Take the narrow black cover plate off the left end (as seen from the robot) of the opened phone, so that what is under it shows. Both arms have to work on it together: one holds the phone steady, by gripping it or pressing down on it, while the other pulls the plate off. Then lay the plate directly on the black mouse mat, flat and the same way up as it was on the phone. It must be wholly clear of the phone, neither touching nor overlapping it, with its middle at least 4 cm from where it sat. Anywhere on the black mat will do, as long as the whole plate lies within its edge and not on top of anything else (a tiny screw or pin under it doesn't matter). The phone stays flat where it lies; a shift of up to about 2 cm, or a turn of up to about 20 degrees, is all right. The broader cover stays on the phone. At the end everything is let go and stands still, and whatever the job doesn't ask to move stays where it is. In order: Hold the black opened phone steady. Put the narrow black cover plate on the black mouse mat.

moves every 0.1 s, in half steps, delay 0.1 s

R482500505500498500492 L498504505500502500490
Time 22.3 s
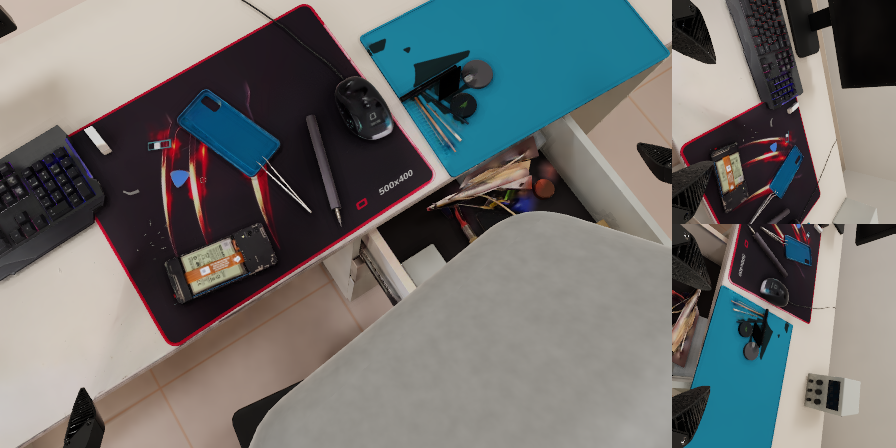C575 R597663328441557557570501572093e609644214 L420663250490558581599498513092e477625134

R465502511500494500492 L495506511497504501490
R422506514500486500493 L490516522495508502492e434496495
R391510513501480498500e528492517 L489522535494510504500e414496497
R369516504500474500500e534488517 L495536541490516507500
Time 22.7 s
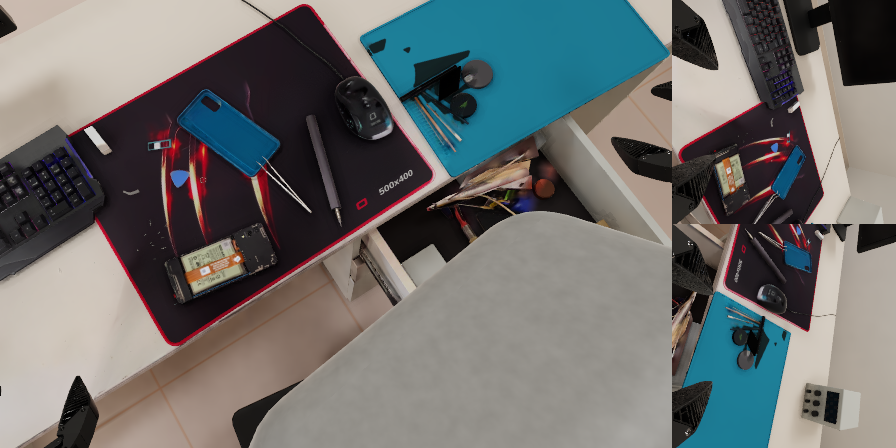C575 R587664330438558554566500575085e610644216 L418665253492560580599500510083e470625134

R369528490498470499500 L502542549489520506500
R366534482498470499500 L509544550486524507500
R367532480500470500500 L514544548485526509500
R367534474500470500500e520500539 L520546544483530510500
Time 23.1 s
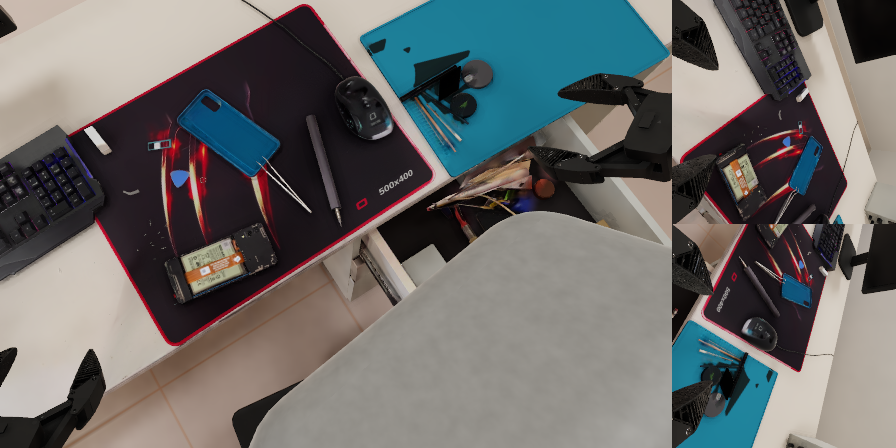C575 R561669329430559540550500587085e615643221 L418673262500567575600506496083e450627139

R371536471500470500500e521502546 L523548543483532510500
R373540466498468499500 L523546541482532512500
R375542467498470499500 L525548537480532511500
R376542465500470500500 L528548536480532511500
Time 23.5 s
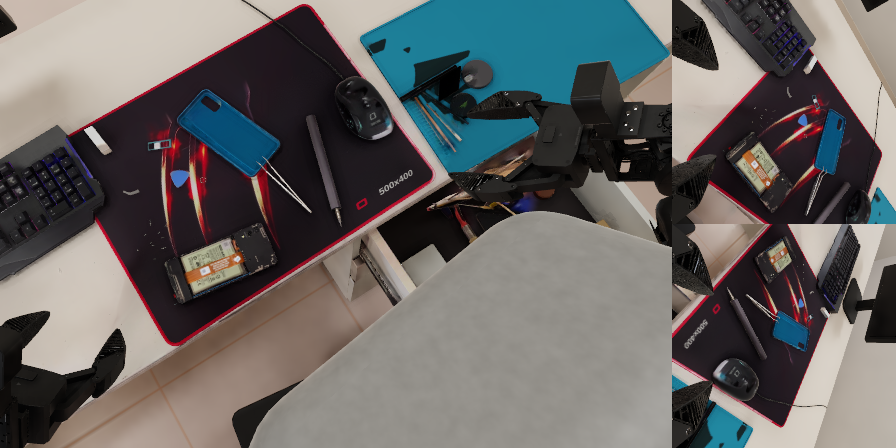C575 R535677323423559525531500595085e617645230 L423683270510576564596511473083e430624149

R375544460500470500500 L527550534482532512500
R378546459501470498500 L530550531482532512500
R379546457501470498500 L530550531480532511500
R379548457500470500500 L529550528479532513500
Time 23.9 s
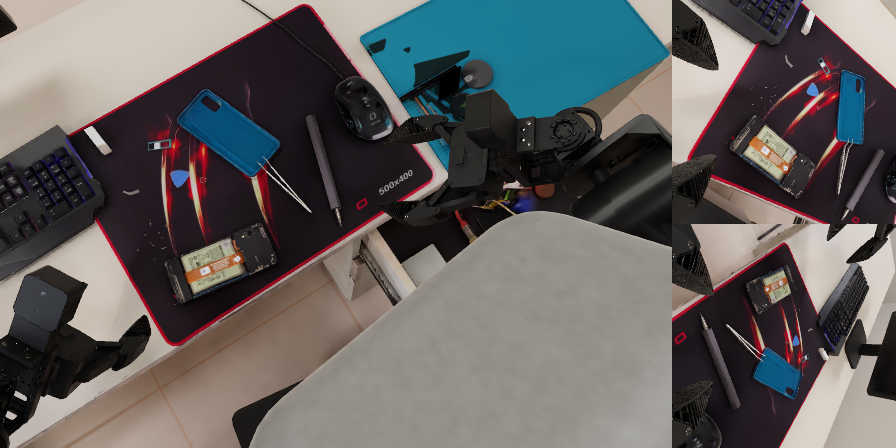C575 R508688315420560507508499600085e611649244 L429694278517586549585513448083e413621168

R382548456498472499500 L529550528481532513500
R384550455499472497500 L534552526482532512500
R382550455500470500500 L534552526481532509500
R387554454500470500500 L534552522481532509500
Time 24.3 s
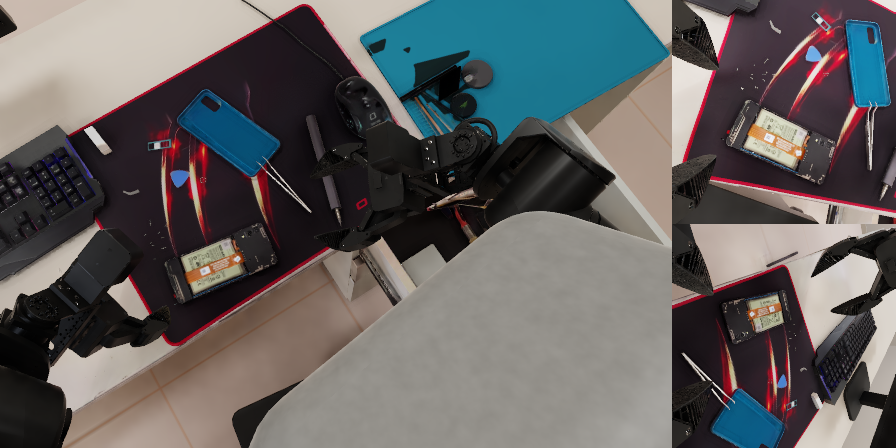C575 R484698306421560490488500599085e599653255 L435704283518593532569511429083e408623186

R393558455501472498500 L528550521482532512500
R406556461501474498500 L524546515480532511500
R420552464499474497500 L519540511480530511500
R442548477499480497500 L510532507483526510500
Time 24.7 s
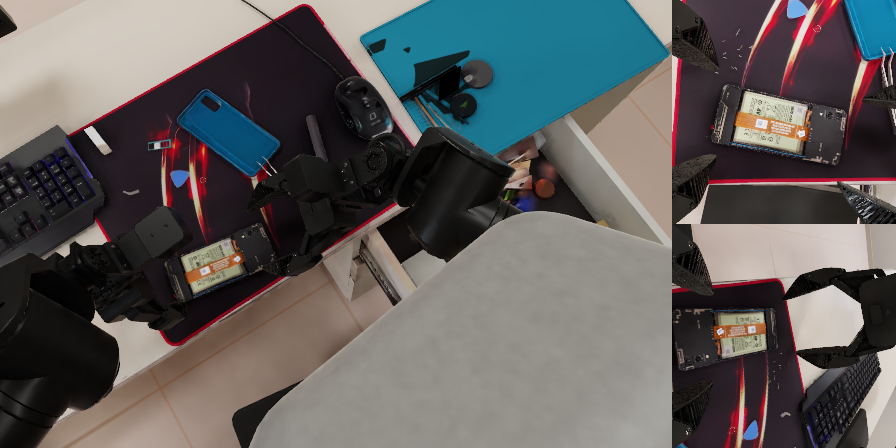C575 R467708298424561477471500596085e586655263 L439712286517597517553506416083e409625200

R457540483501484498500 L507528503485524509500
R478532490501490498500e478490534 L501520503490518507500
R489522495e493488532 L502512501494512504500
R501514503 L500506500
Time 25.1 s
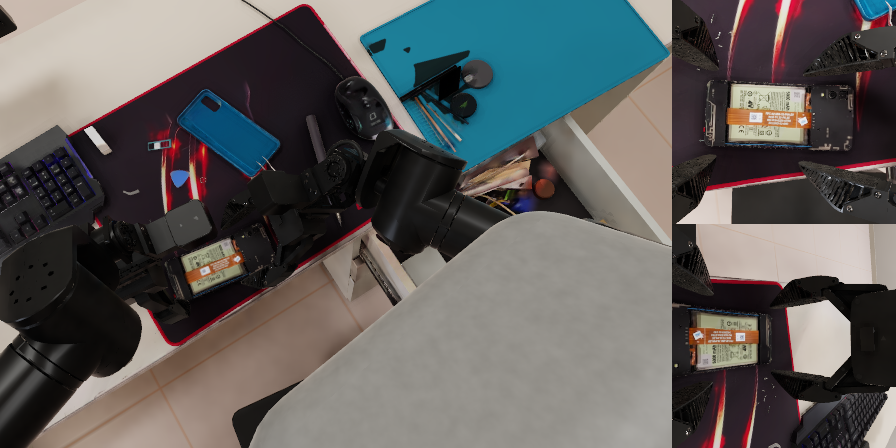C575 R459715294427561470462500593085e577654269 L440717287513599506540501408083e410626209

R502506501
hold
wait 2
R499506502 L498504499
R499512502 L499510497
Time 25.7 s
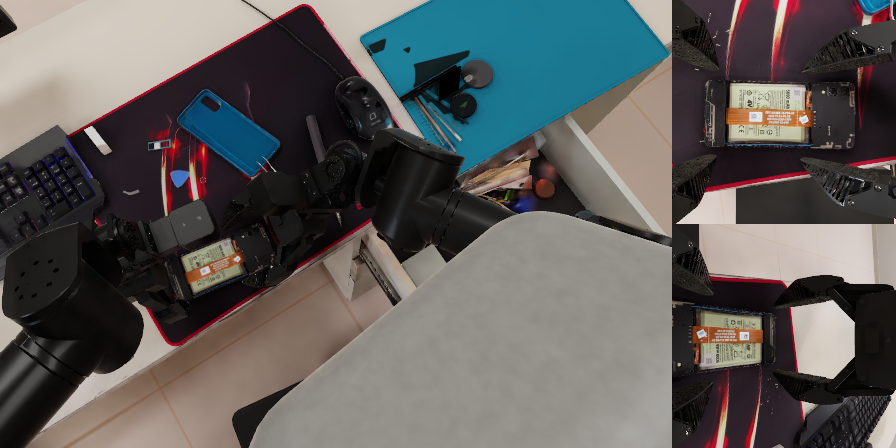C575 R459717295427562470462500592085e577653271 L440717287513599505538500408083e410626210

R500514500 L499512497
R497512497 L501512498
R496508498e501492518 L501508498
R496502498e504492521 L501506498
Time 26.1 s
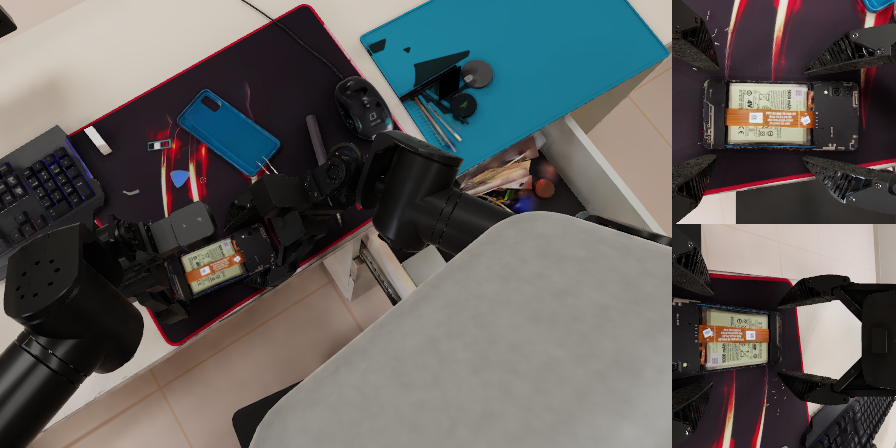C575 R459719295427562470462500592085e577653271 L440719287513599505539500408083e410626210

R502502501501498498478 L501506498500498500481
R501502498500498500478 L501504498500498500481
R500502500500500500482 L501502498500500500485
R500502500500500500490 L500502500500500500493
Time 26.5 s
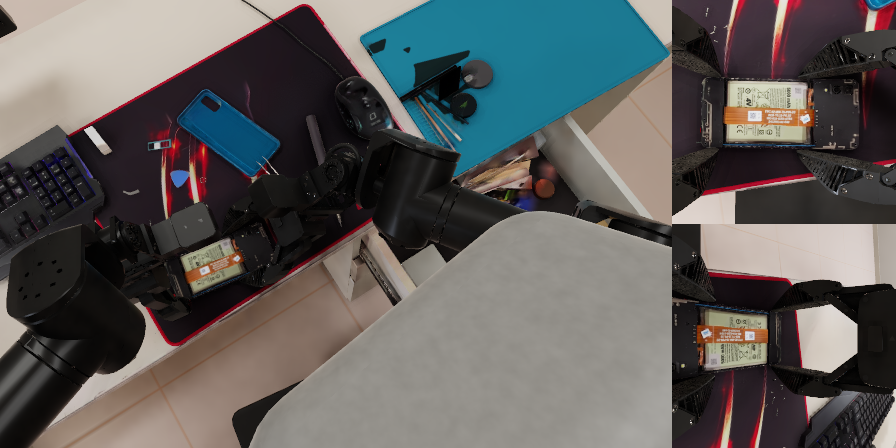C575 R459720295427562470461500592074e577652273 L440720287513599505539500408071e410626210

R500502500500500500489 L500502500500500500493
R502502501500500500489 L500500500500500500493
L500498500
L500496500
L498488499
L500482500
L493478501
L485476504
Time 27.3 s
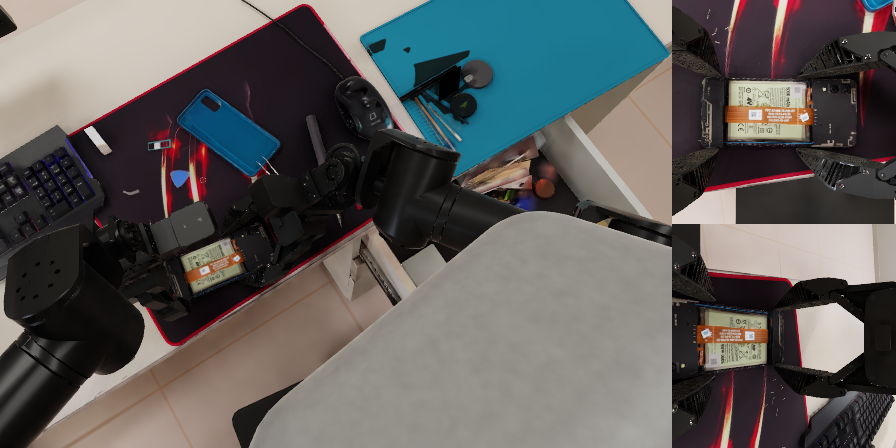C575 R459720295427561470461500592074e577652273 L440717286513599505539500408071e410625209

L465482511
L457488514
L449504512
L450514513
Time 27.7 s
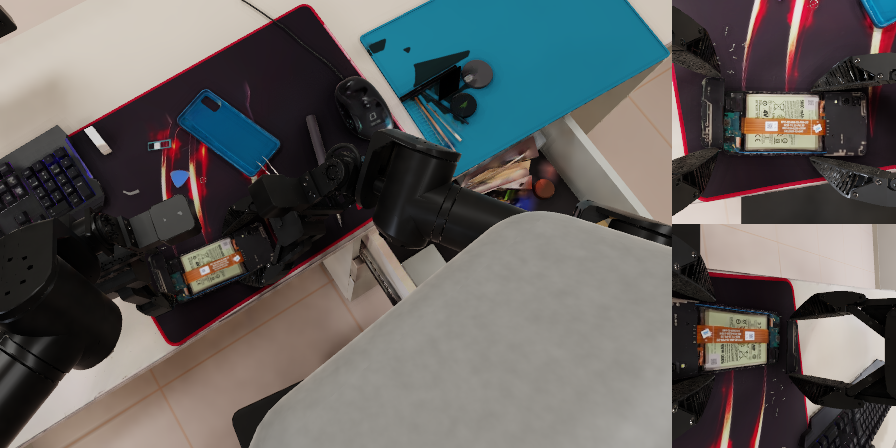C575 R459720295427561470461500592074e577652273 L433716288513599505538500408071e409624209

L465522509
L480524506
L497518503
L501512498
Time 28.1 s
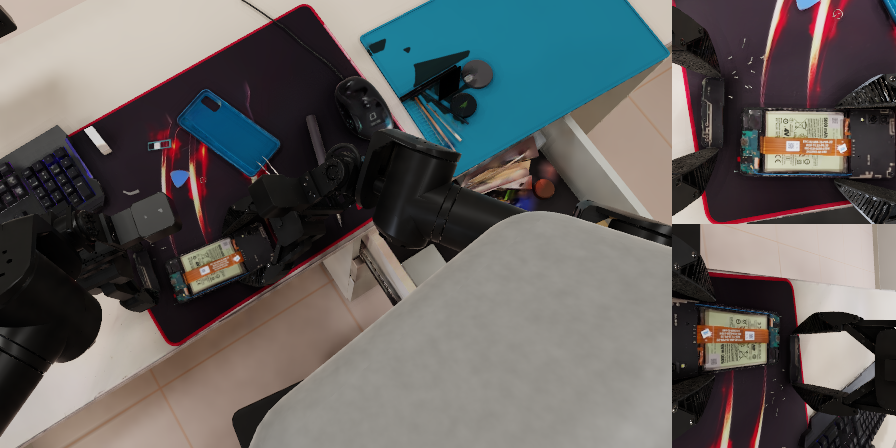C575 R459720295427561470461500592074e577652273 L428720290512599505539500408071e409624209

L500504500
hold
hold
hold
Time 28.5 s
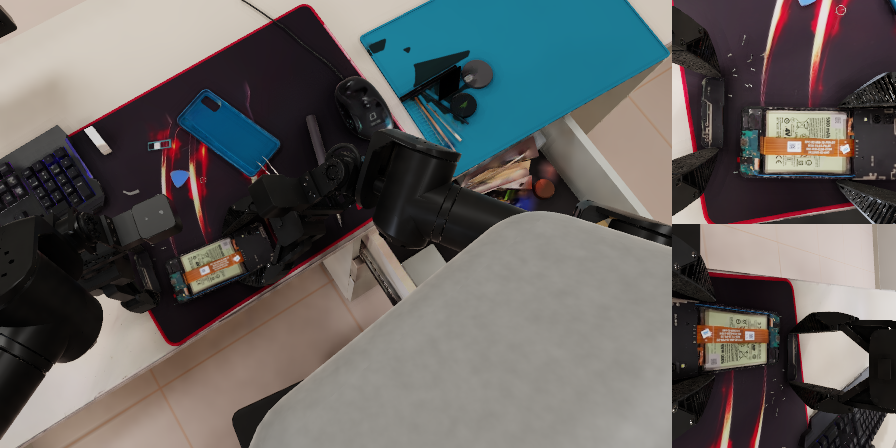C575 R459720295427561470461500592074e577652273 L428721290513599505539500408071e409624209

R500500500500500500514 L502500501500500500514
R500498500500500500513 L502500501500500500510
R500486500500500500511 L500490500500500500507
R498472499499498502505 L498480499
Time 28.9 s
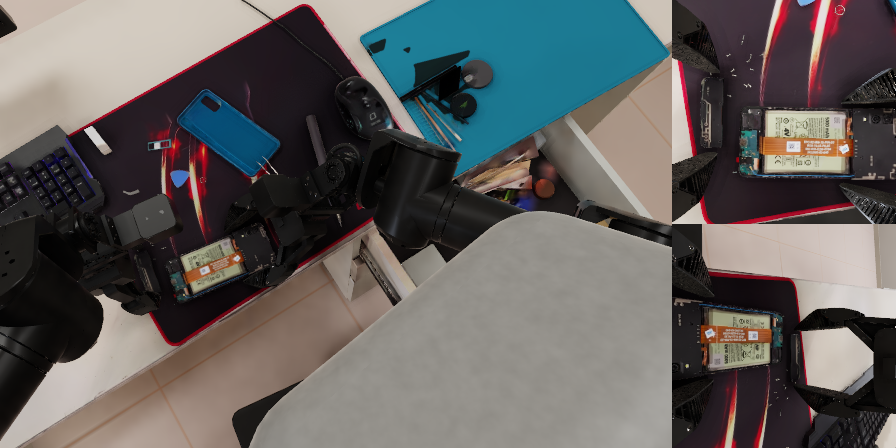C575 R460720295428562470462500592084e578652274 L428720290513599505539500408079e409624209

R511448505 L492454499
R525430513e545488518 L486432498
R543422521e560484518 L471418496
R558426528 L465414491
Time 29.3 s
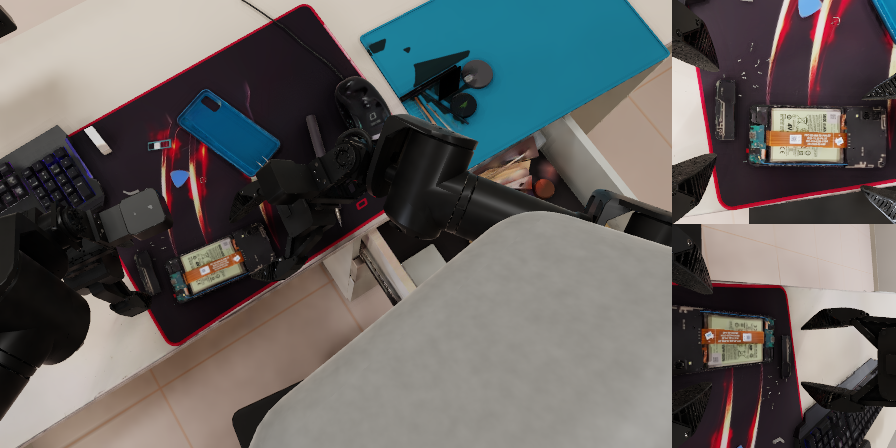C575 R464711296428562469461501592087e584651275 L427711288513599505539499408080e406621207

R547446523 L466434492
R533466515 L477458497
R513482501 L490482498
R503492499 L497492501
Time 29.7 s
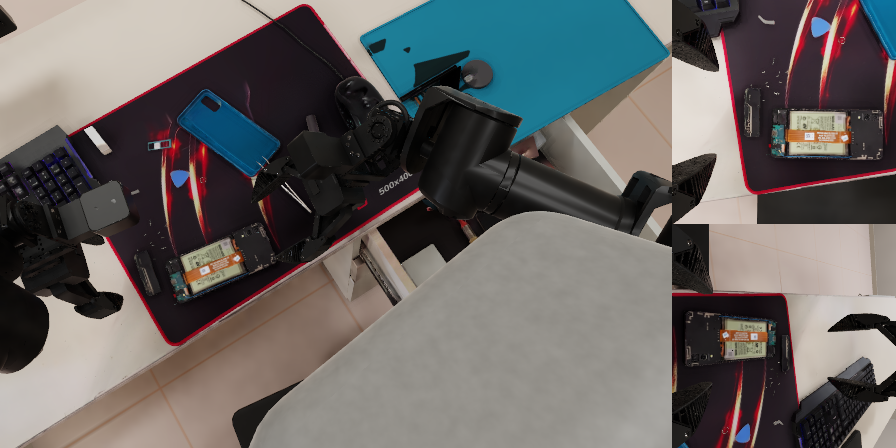C575 R473702301428562469461500592087e593648277 L421700287513599505539500408080e403615203

R497494497
R497494497
R497494497
R497494497
R497496497
hold
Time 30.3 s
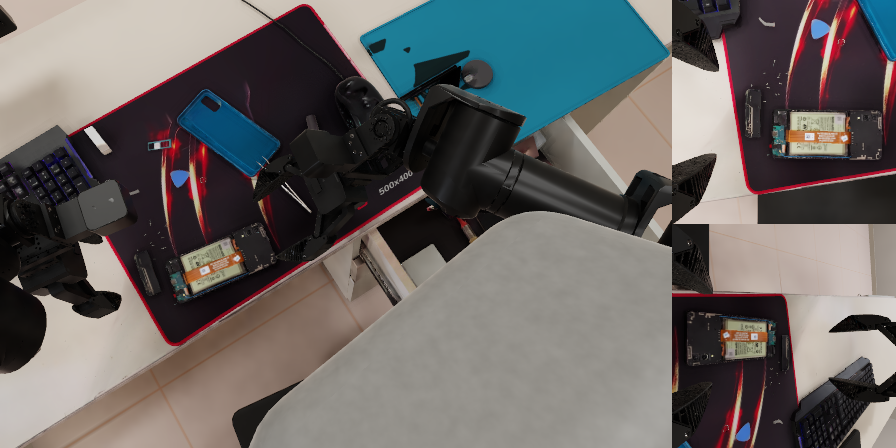C575 R473701301427562469461500592087e593648277 L421700287513599505539500408080e403615203

hold
hold
hold
hold
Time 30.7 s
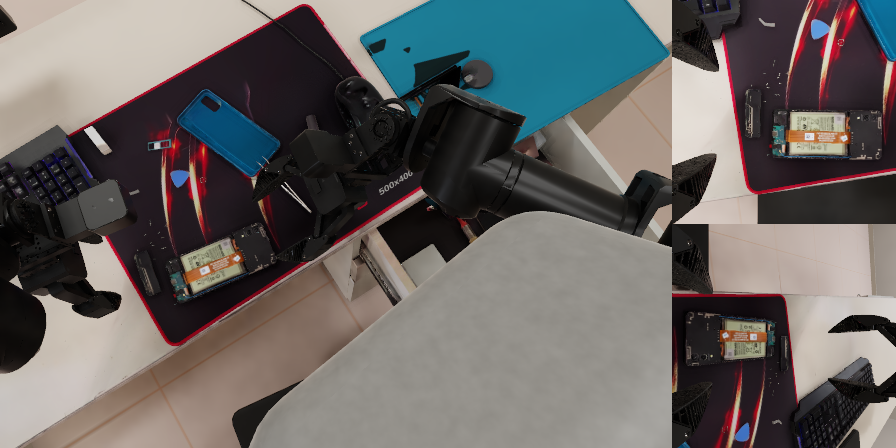C575 R473701301427561469461500592087e593648277 L421700287513599505539500408080e403615203

hold
hold
hold
hold
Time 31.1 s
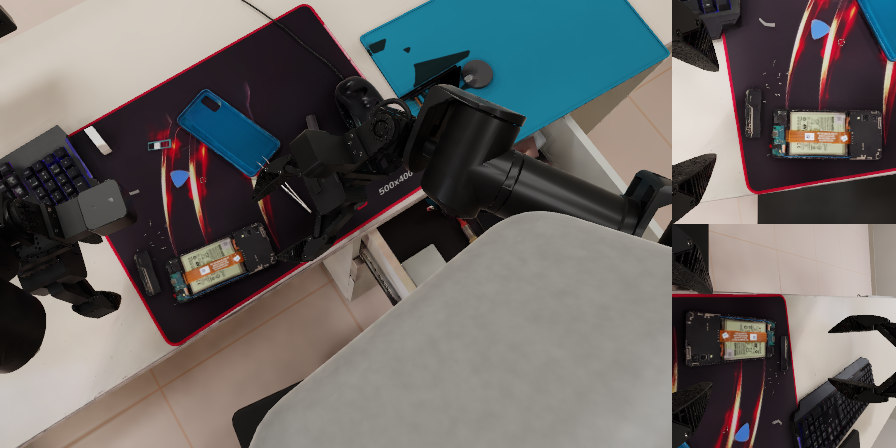C575 R473701301427561469461500592087e593648277 L421700287513599505539500408080e403615203

hold
hold
hold
hold
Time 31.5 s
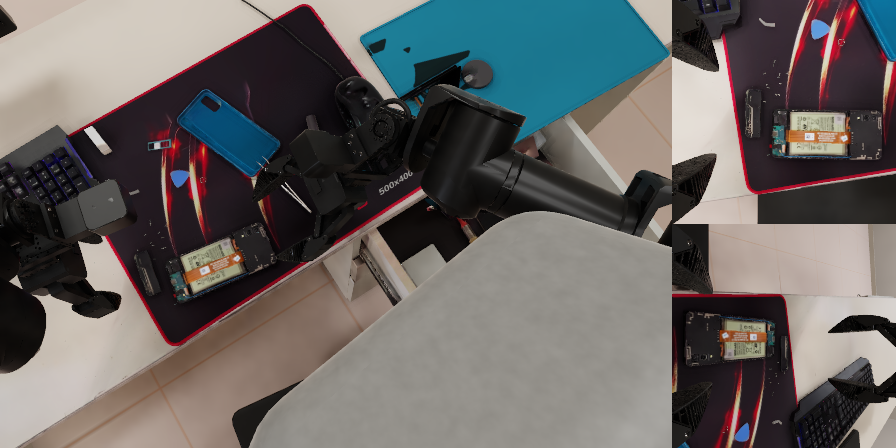C575 R473701301427561469461500592087e593648277 L421700287513599505539500408080e403615203

done
